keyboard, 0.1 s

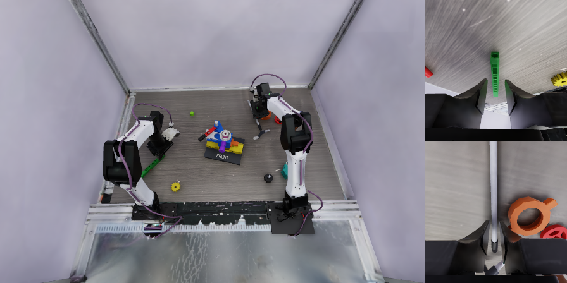R 221 933 674, -11 89 44, 97 0 24, 21. L -303 904 427, -1 100 0, 76 1 -65, 36. Camera 956, -3 87 49, 100 3 0

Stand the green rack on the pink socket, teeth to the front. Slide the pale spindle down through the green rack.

R> r1 w1 x1 L> f3 x1
